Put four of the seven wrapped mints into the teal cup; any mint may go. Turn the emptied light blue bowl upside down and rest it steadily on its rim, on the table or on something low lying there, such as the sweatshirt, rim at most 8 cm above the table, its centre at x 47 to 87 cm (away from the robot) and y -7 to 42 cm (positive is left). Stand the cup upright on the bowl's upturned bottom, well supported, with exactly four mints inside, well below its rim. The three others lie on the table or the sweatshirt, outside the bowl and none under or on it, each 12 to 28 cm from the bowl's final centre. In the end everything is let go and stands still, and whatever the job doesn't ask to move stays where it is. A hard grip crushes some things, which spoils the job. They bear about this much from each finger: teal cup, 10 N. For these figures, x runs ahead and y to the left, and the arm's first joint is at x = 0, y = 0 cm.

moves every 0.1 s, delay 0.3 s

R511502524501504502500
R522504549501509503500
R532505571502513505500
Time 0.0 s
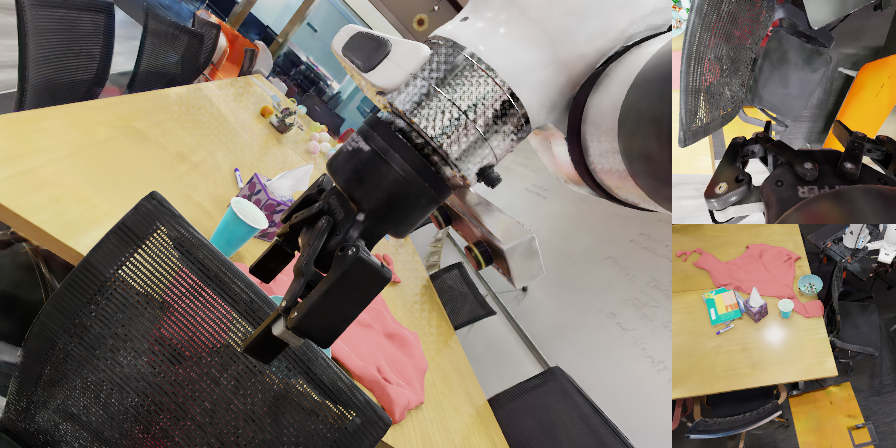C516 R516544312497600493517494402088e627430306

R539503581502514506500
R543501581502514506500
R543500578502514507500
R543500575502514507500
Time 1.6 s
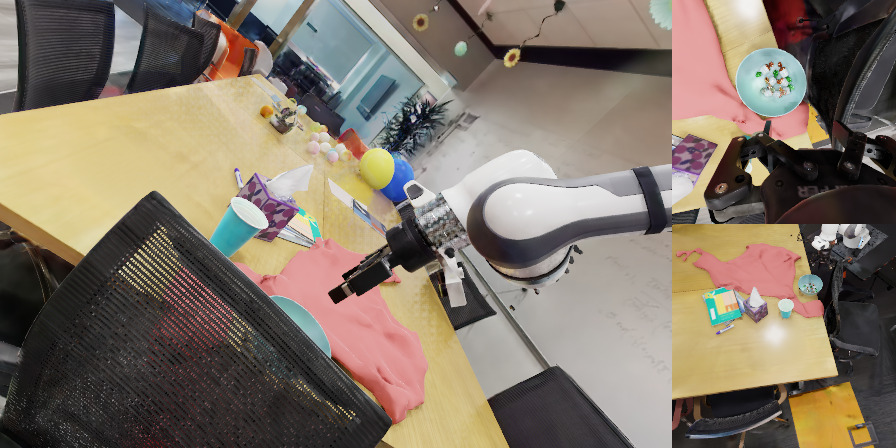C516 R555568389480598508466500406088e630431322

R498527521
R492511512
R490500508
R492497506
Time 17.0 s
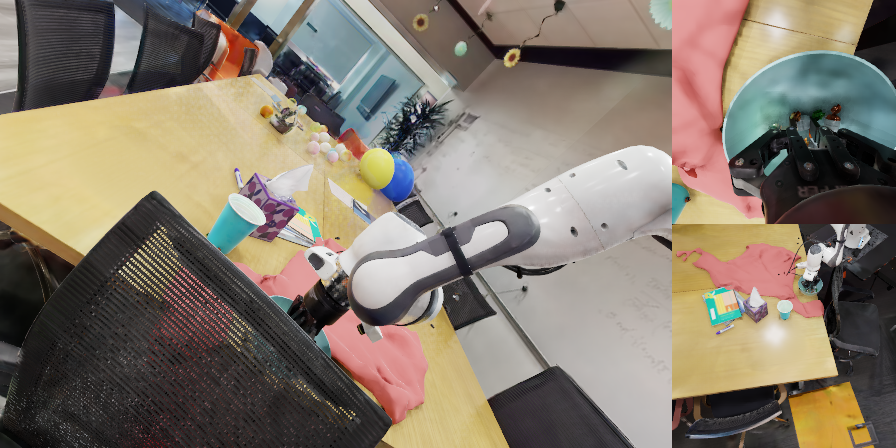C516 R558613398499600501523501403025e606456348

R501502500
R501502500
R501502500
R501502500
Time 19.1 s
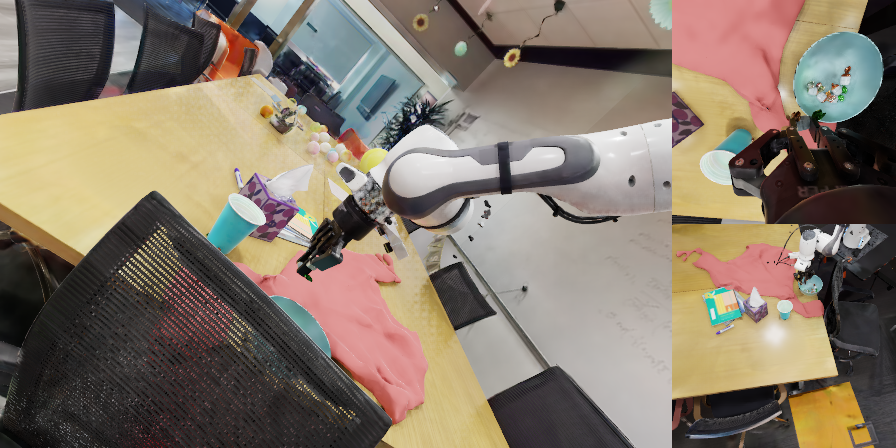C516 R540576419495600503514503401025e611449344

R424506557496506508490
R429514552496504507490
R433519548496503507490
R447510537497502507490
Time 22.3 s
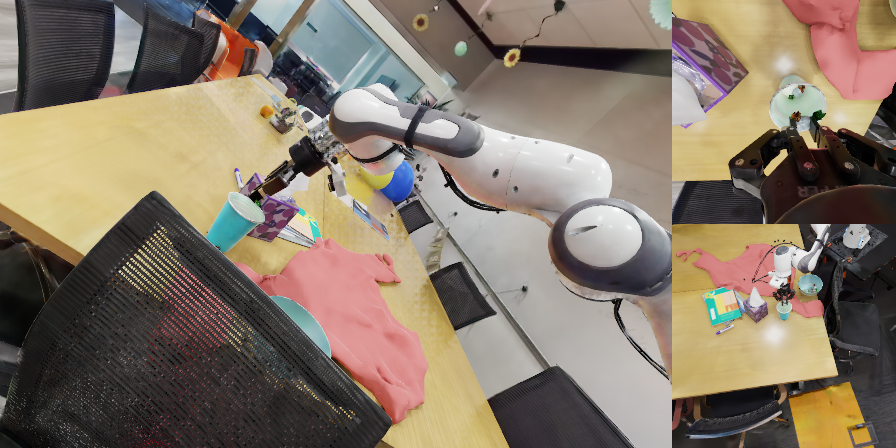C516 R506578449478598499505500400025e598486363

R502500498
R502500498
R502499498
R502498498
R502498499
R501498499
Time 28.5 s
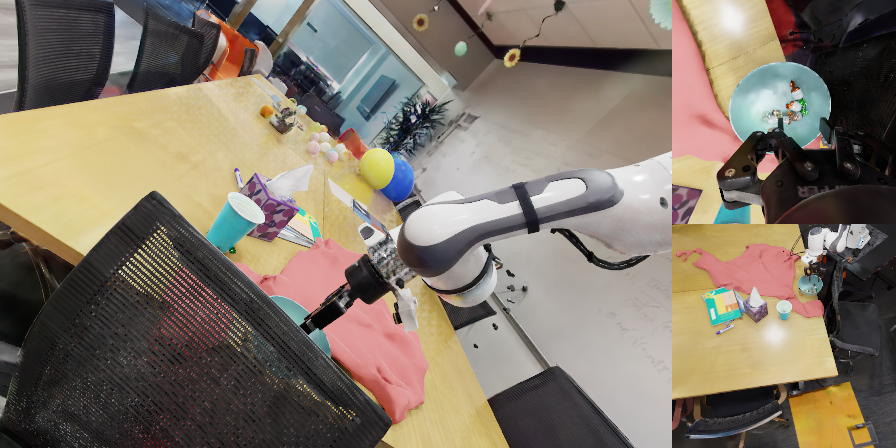C516 R556593391488599490461486409056e617443340

R497544509501503496500
R496535508501502497500
R495524508501502498500
R495516507
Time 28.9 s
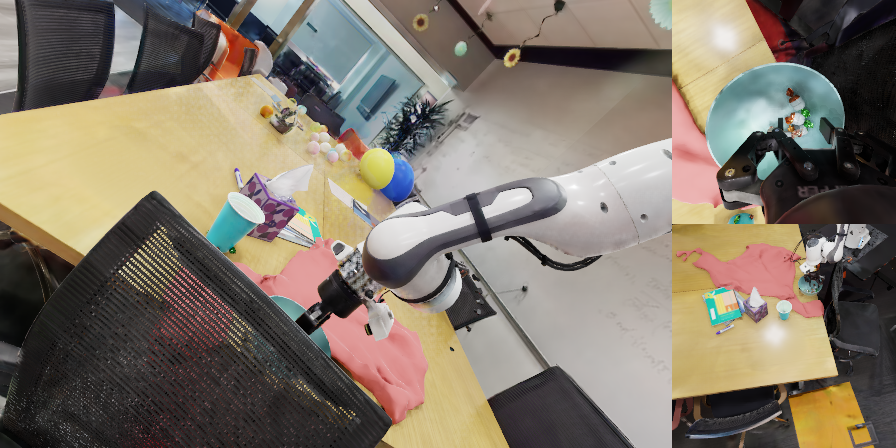C516 R556606390492599487457484411056e610451346

R495511507
R495509506
R495509506
R496509505
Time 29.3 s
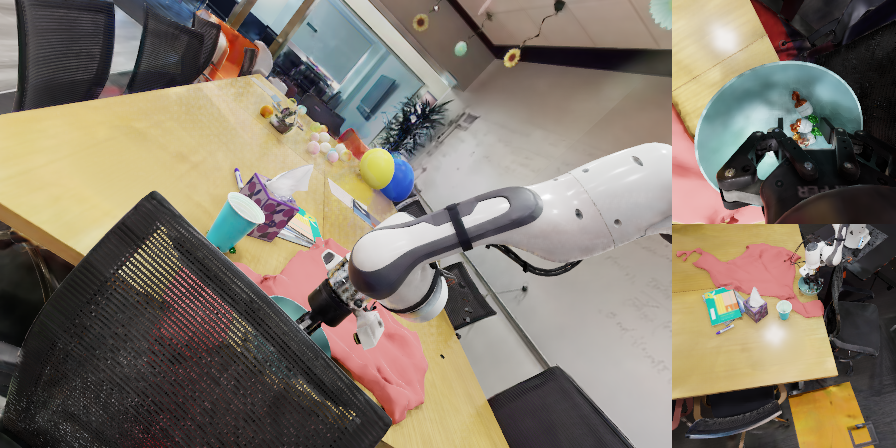C516 R556610391492599487456485411056e608454348

R496509504501501498460
R498508503501500498460
R499505502501500498460
R500503501500500499460
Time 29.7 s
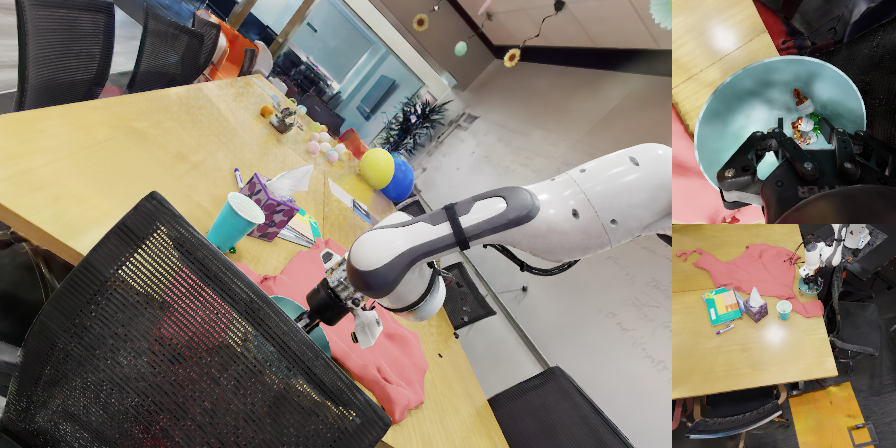C516 R556611392492599487455485412054e608455349

R502503499500500499467
R502503498500500499476
R502503498500499499476
R503503498500499499476
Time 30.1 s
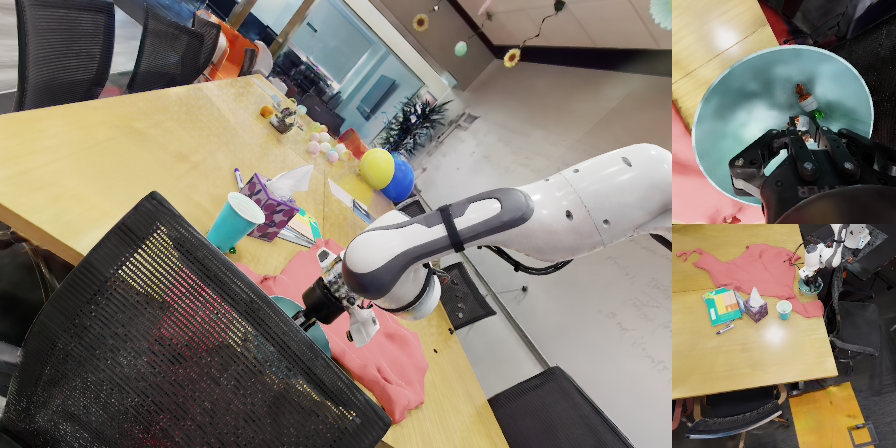C516 R555612393493599488455486412025e607456349

R503503498
R503503498
R503503498
R503503498
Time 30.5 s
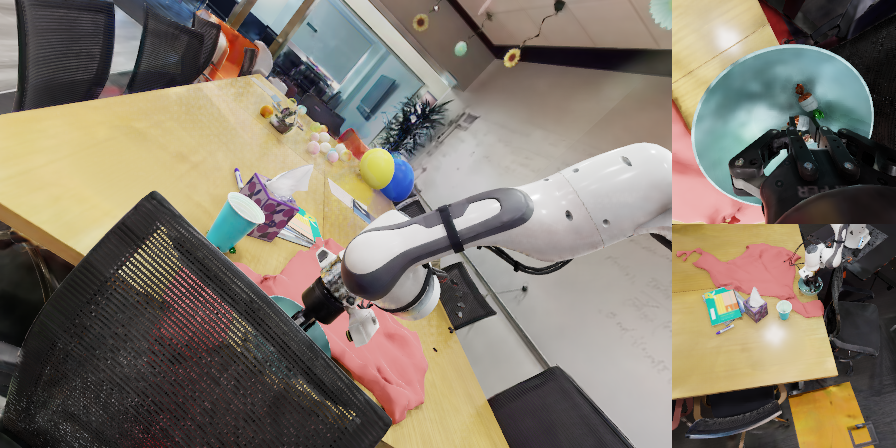C516 R555612393494599488455487412025e607455348

R503503498
R503503498
R503503498
R503484499
R503464500
R502440505499501500490
R500417510500501501490
R485409523502504502490
R473411533505506502490
R461421540506508502490
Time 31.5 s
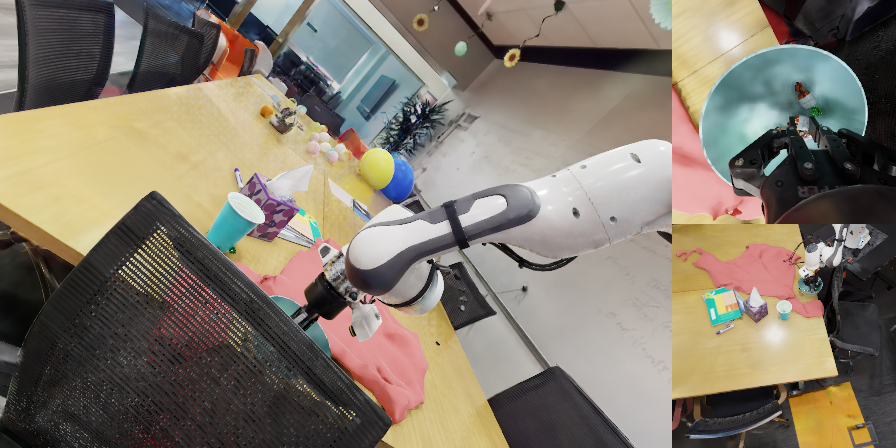C516 R554605394494599489455487412025e608452346

R455433543506509502490
R451447548506509502490
R450457552506509502490
R449471556506508502490
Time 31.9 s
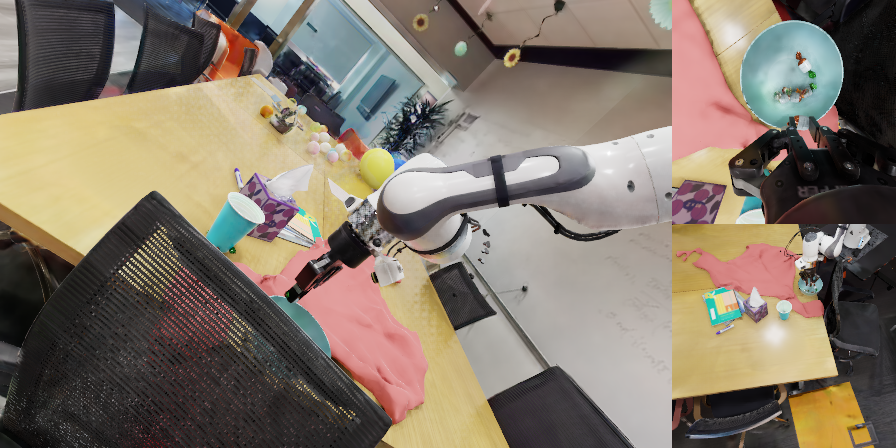C516 R543583407491600496449492414025e611446341

R448482559505507501490
R449492559504506501490
R450496559503505500490
R452499556502504500490
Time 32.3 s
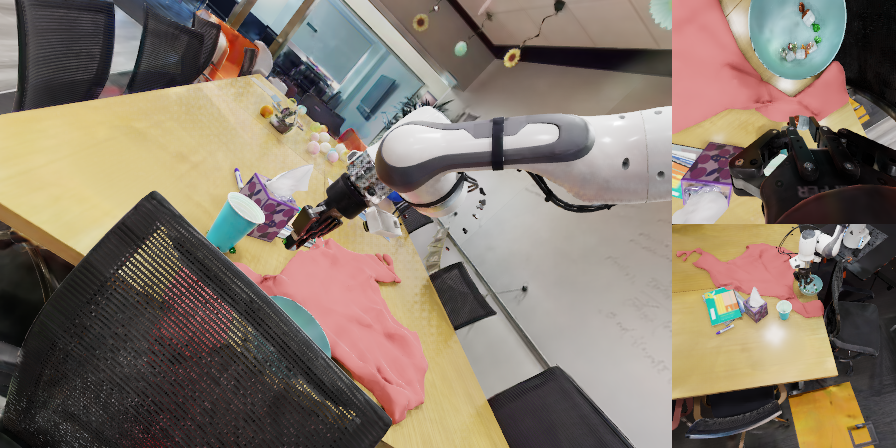C516 R529572421488599505442497419025e607451343

R454500553502503500490
R456500551502503501490
R457499551
R468496539
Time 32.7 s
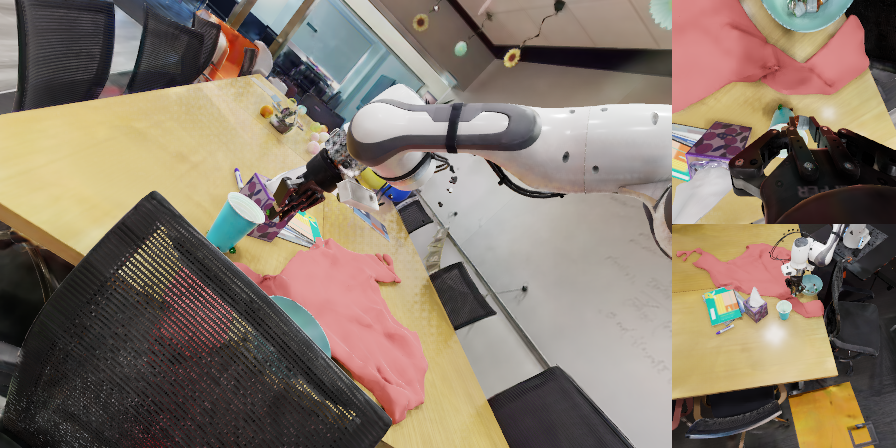C516 R517574436489599508438499422025e599464349

R480493528
R490490519
R496486513
R499483510
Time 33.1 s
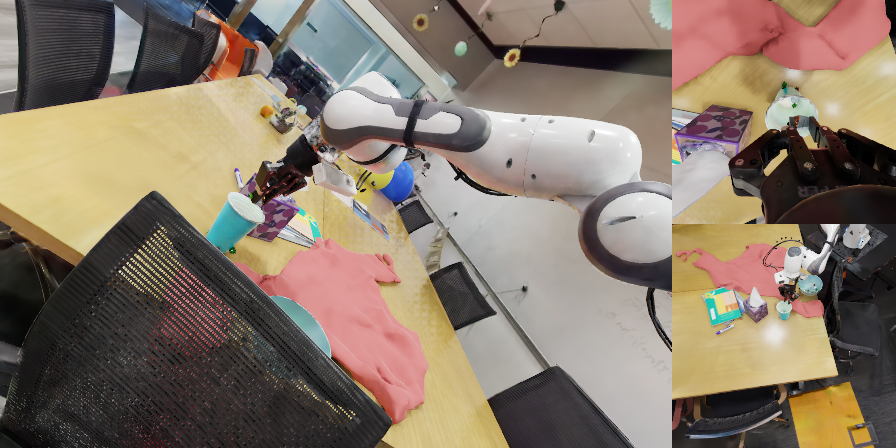C516 R507577446489599510437501422025e594478355

R501483508
R502485506
R502491503
R501497499
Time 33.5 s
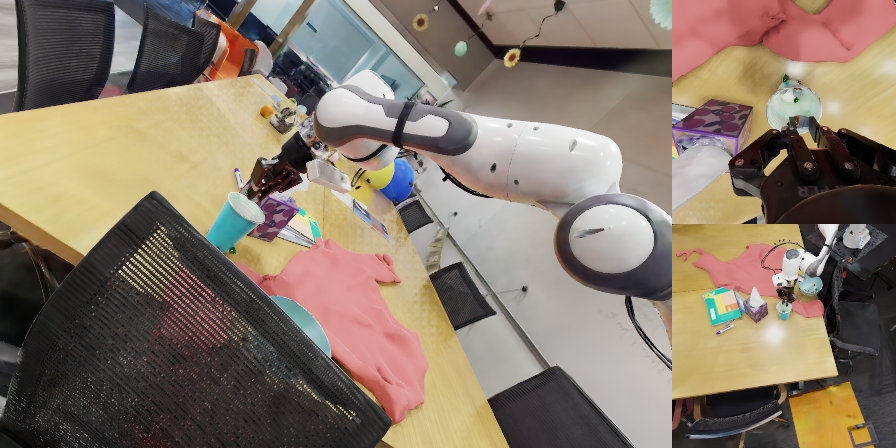C516 R506576448489599510437501423025e593482356

R500500496
R499501496
R499501496
R500501497
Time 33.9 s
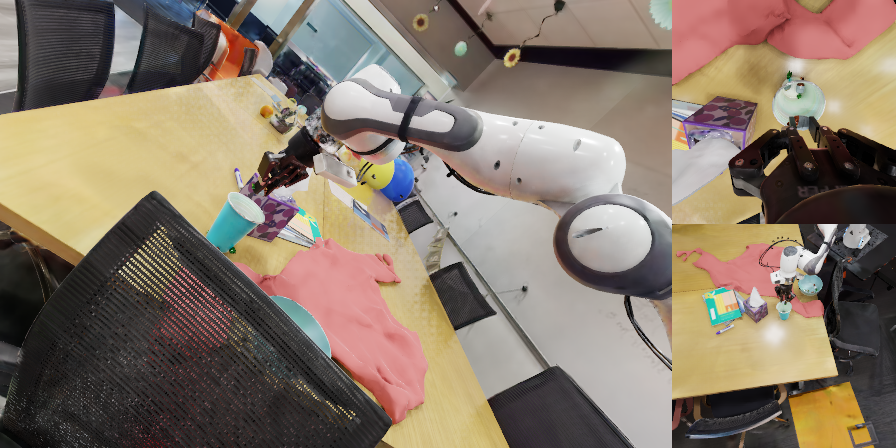C516 R506574450488599510436501423025e594482357

R501501498
R502501499
R502501499
hold
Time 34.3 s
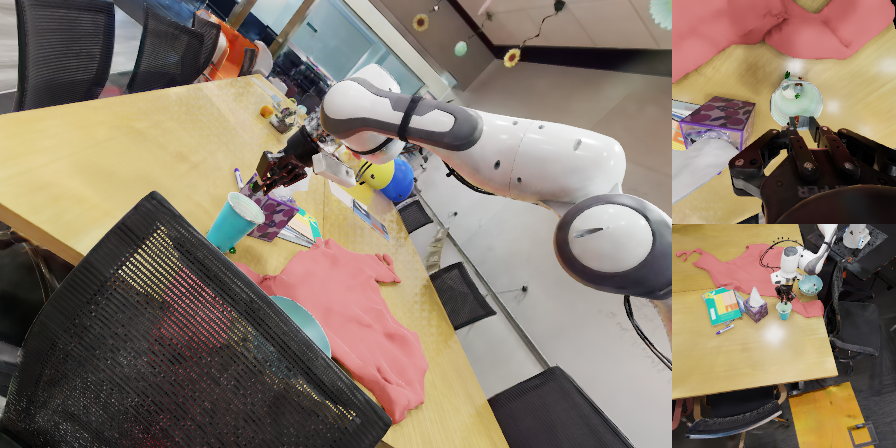C516 R506574449488599510436500423025e594482357

hold
hold
R500498500
R500498500
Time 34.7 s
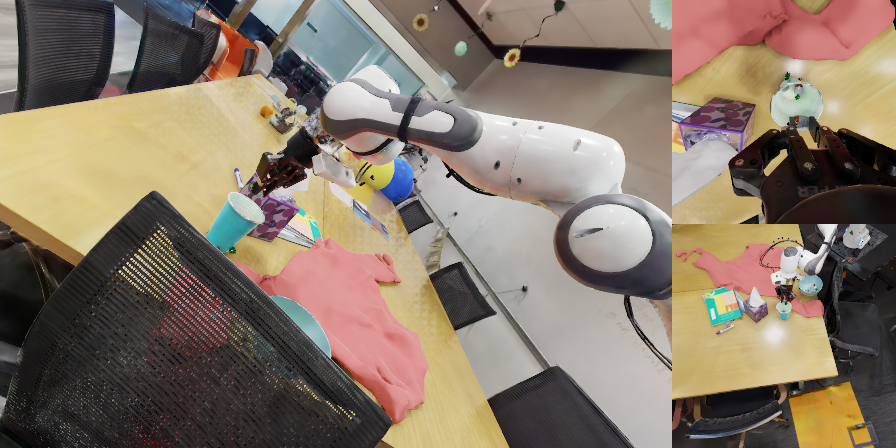C516 R506574449488599510436500423025e594482357

R500498500
R500511500
R501525501
R500537501
R499544503
R497545504
R496543505
R495533505
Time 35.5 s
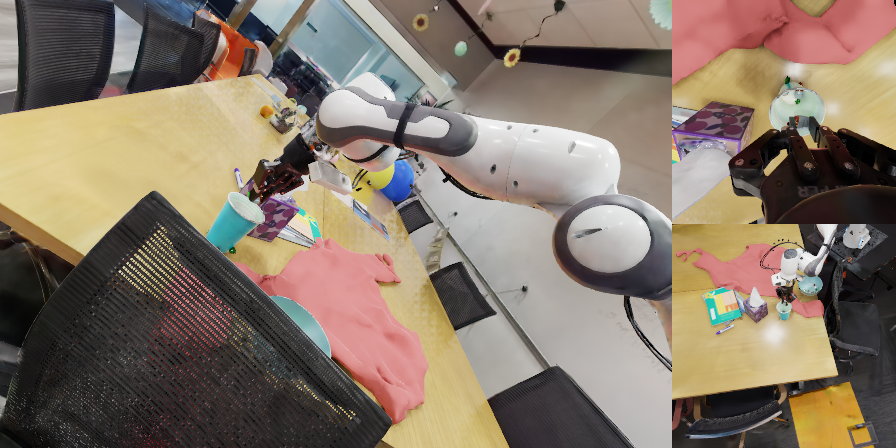C516 R507581448489599509437500423025e593484357

R494523506
R493513507
R492507507
R492505507502500501514
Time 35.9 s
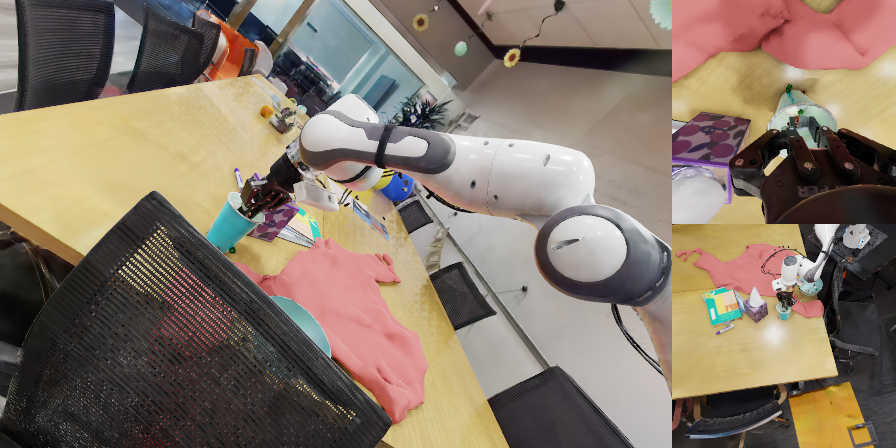C516 R508591447489599508437500423025e593488358

R492506507502500501511
R493505507502500501511
R493503507
R493479507
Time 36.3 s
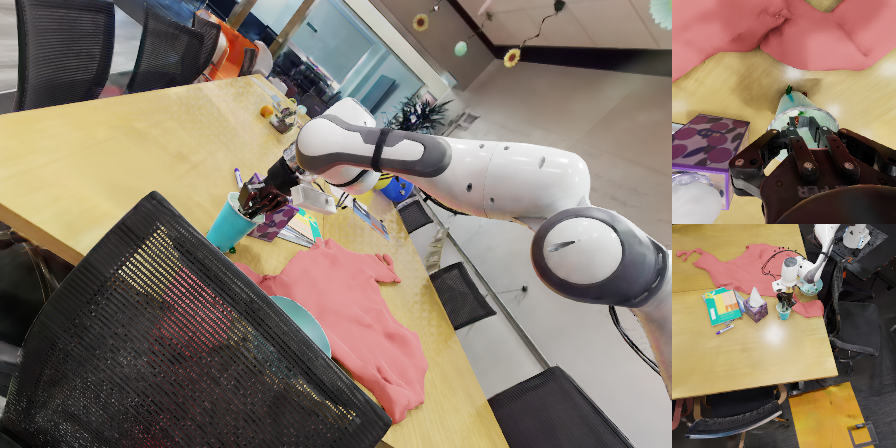C516 R508592447489599508437500423032e592489358

R494456507
R509450493501502501500
R527451477501505500500
R548467458500507499500
